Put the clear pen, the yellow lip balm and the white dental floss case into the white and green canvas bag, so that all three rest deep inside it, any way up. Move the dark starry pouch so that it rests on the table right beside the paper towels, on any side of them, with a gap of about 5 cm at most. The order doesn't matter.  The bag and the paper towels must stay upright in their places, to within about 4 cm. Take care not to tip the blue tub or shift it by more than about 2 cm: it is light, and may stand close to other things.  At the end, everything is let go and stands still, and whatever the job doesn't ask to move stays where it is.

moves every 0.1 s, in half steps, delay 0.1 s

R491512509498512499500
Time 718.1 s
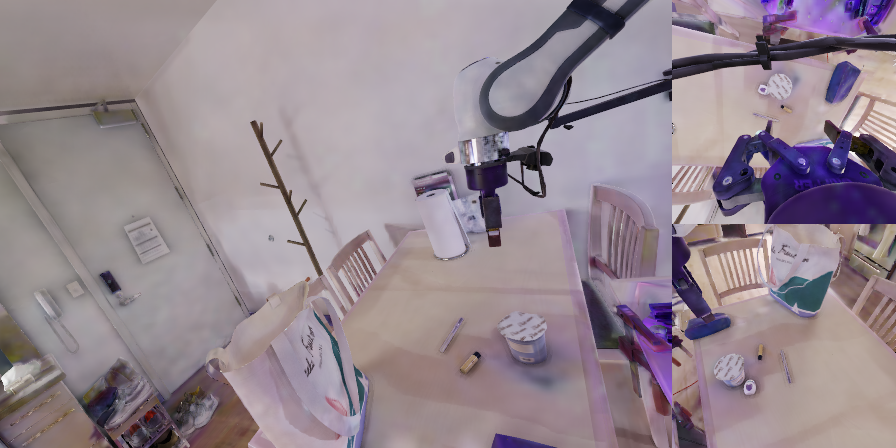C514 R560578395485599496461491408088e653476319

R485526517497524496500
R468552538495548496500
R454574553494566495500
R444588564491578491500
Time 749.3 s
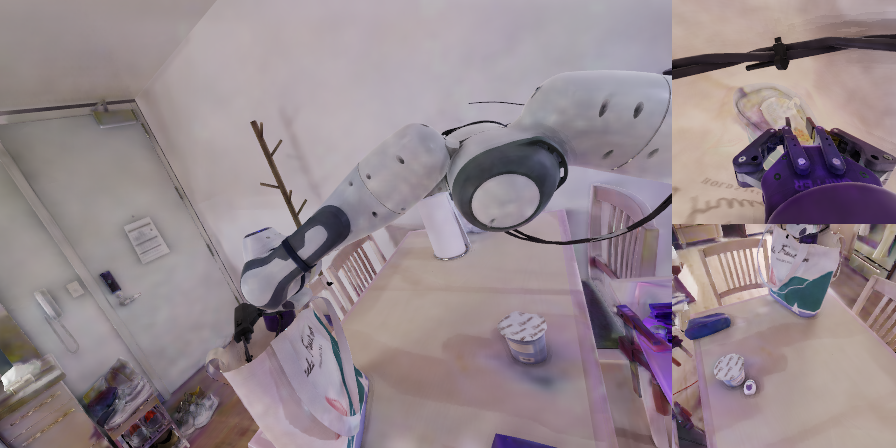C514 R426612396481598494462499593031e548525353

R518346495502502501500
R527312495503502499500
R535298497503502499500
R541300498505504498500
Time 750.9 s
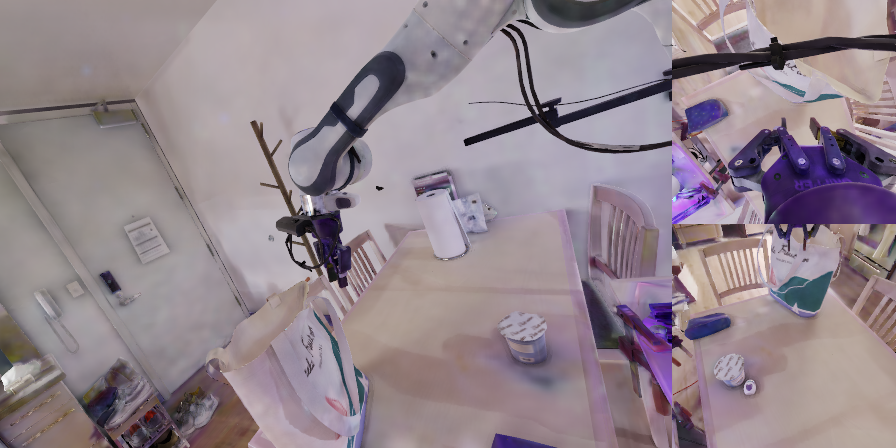C514 R476576406483598493447496585045e584481347

R712546512503478499505
R707542514504478500500
R701544516504480500505
R696546518504480500500
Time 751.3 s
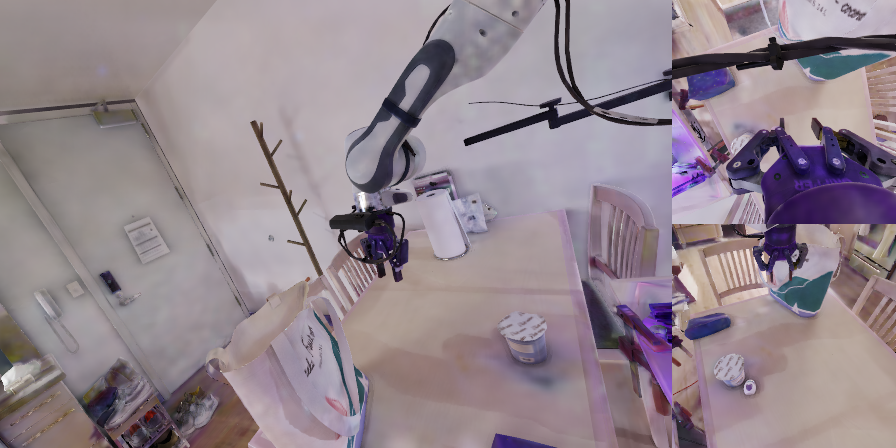C514 R509587410486599491437498578051e601474346

R689554519504480500506
R684562519504478500500
R673576520504476500507
R664588520504476500500
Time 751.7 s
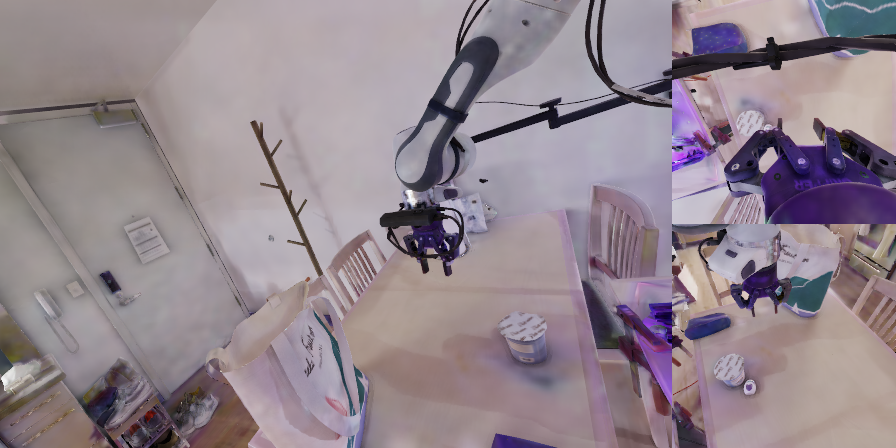C514 R534596414488599490431499572057e611472345

R646608520504474500507
R631624519504474500500
R605638518503476499506
R588650521504480495500
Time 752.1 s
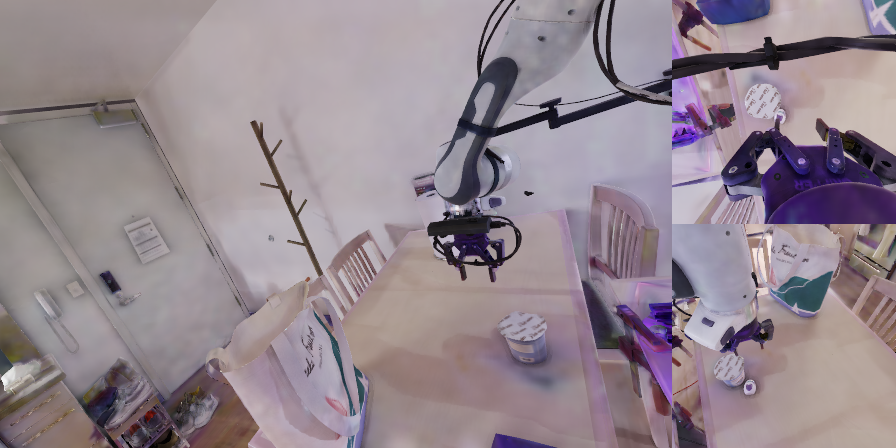C514 R558615415488599489422497562065e610473349

R564638524505484494500
R544622524506486492500
R523594520504490493500
R506568521502494496500
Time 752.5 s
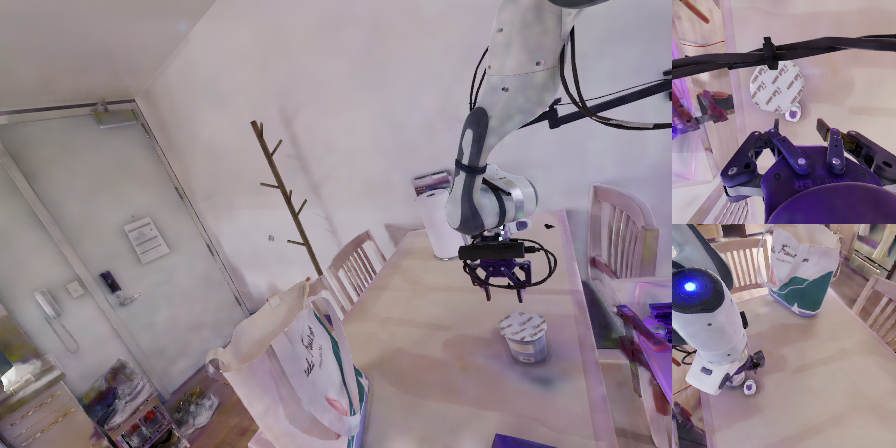C514 R567633415490599489418498558067e598477355

R495544524
R492528525
R491514522
R492506521
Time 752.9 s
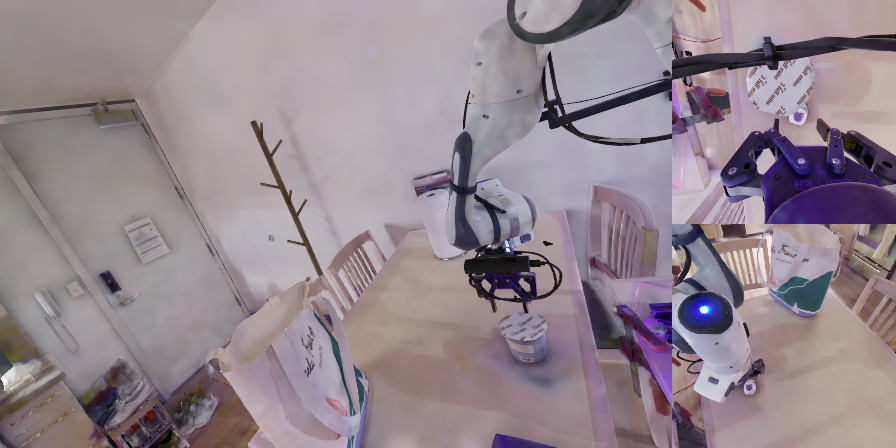C514 R568640415492599488418500557067e590481359

R492502521
R493500519
R493498519
R494498517
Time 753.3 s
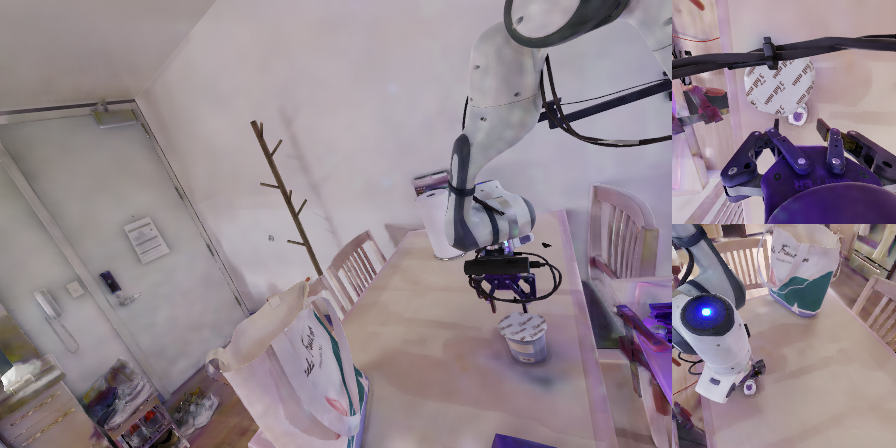C514 R567641416492599488417500556067e590482360

R495500515
R497502510
R499502506
hold
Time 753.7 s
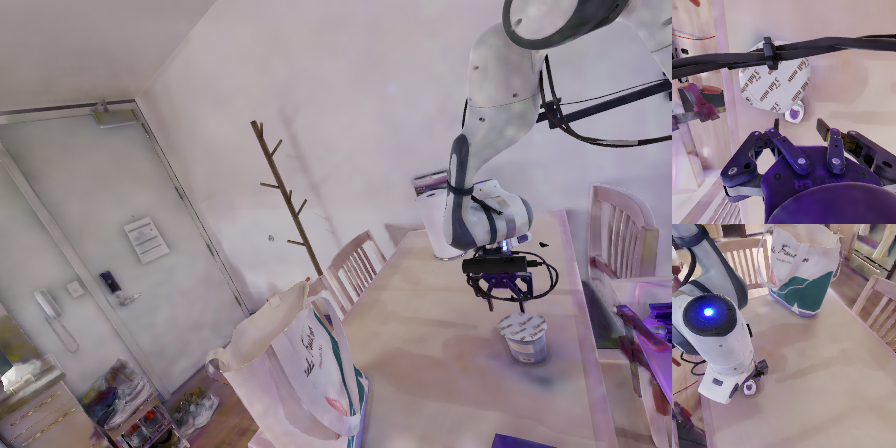C514 R567641418491599489417499556067e590482361

hold
hold
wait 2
R499518497
R497536496496498503500
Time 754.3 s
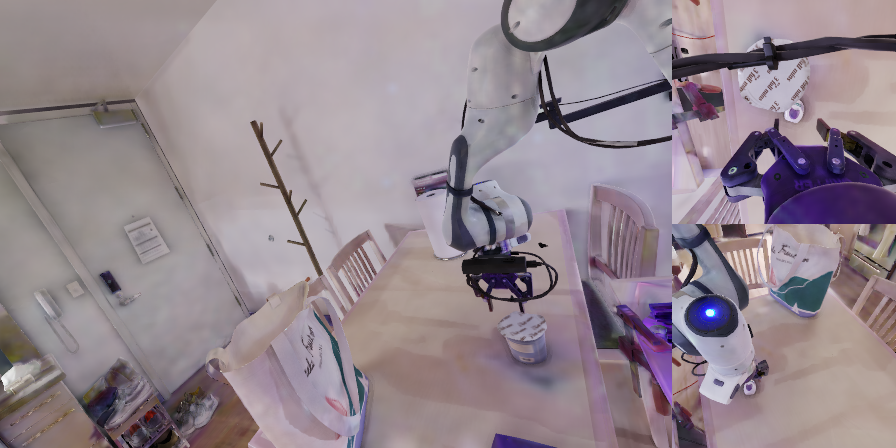C514 R567641418491599489417499556067e589483362

R498554495
R499566497
R498562499
R496554500
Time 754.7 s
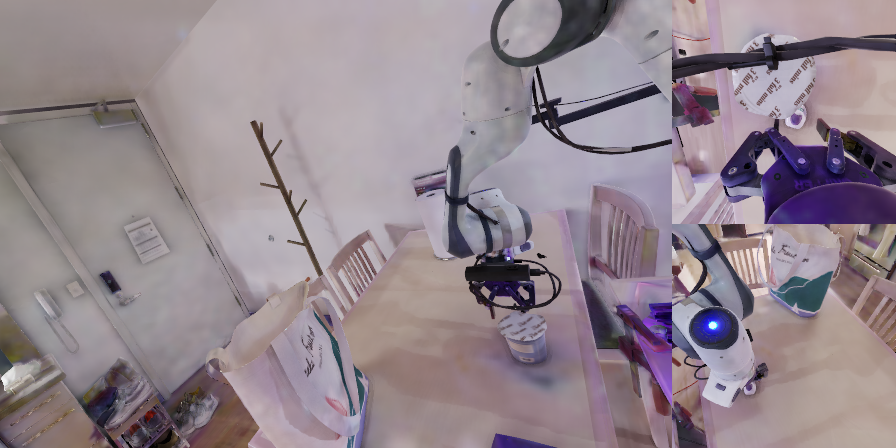C514 R566648416490599488417498556067e585487365

R495540502
R496528503
R498516504
R498508504
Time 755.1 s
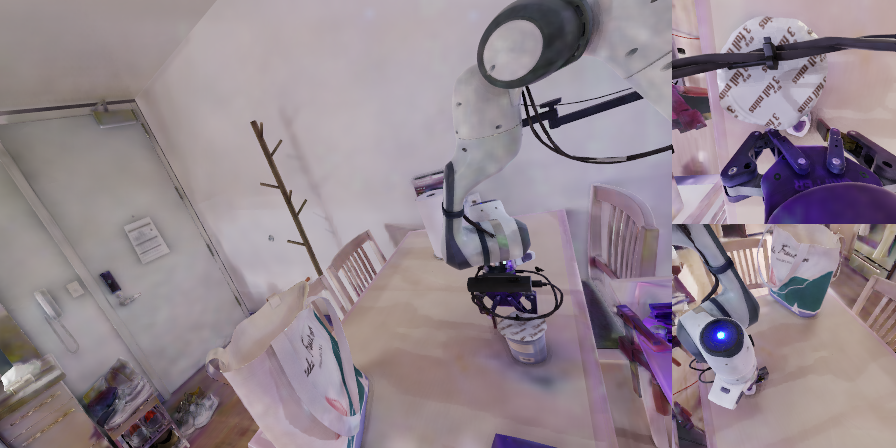C514 R566653416491599487417499555067e582491369

R498502504
R498500504
R499500502500500500494
R499502502500500500494
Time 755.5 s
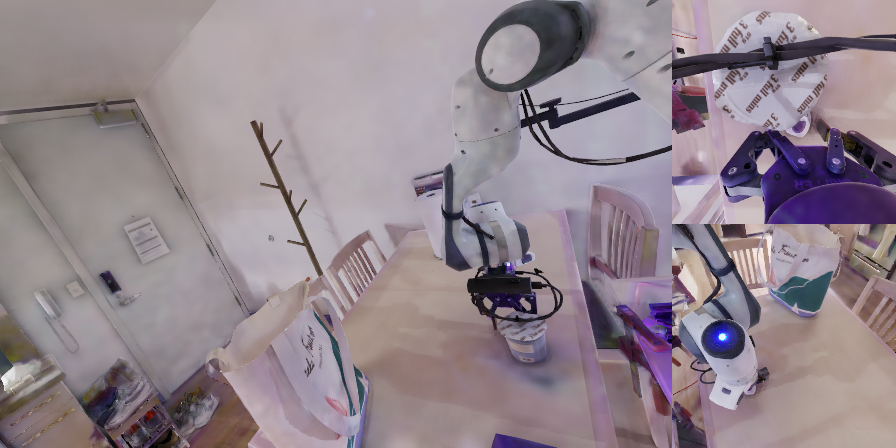C514 R566654416490599487417499555066e582491369

R500502500500500500460
R500502500500500500460
R500502500500500500460
R500500500500500500460
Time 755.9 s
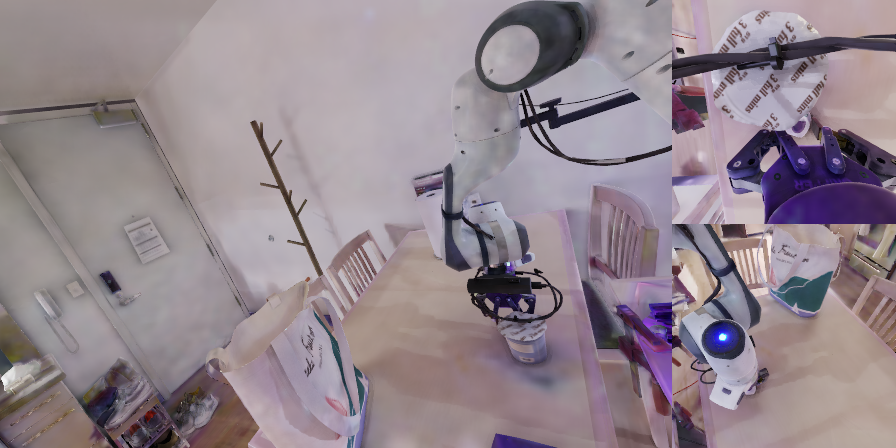C514 R566654416490599487417499555046e582491369

R500500500500500500460
R500500500500500500460
R500500500500500500460
hold
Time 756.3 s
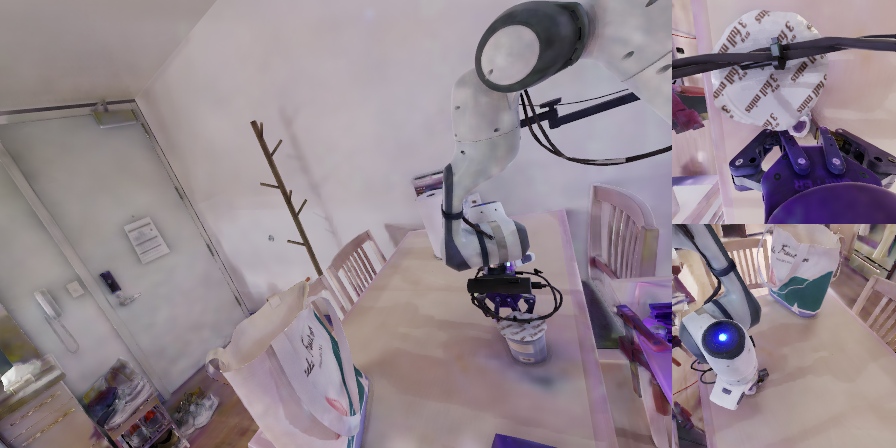C514 R565654416490599488417499555042e582490368

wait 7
R503474504
R504448506
R496394513500502500490
R483344512
R453312500496512503490
R432298485495518506490
